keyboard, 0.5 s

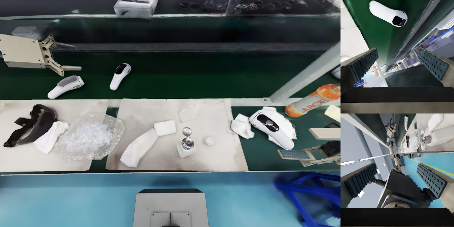R 252 239 50, -100 5 5, 4 97 -26, 76. L -376 317 415, 68 53 50, -26 -47 84, 76. Base. Head 0 63. Camera 527, 0 89 46, 100 0 0

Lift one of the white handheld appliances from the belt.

B 24 5 -0.3
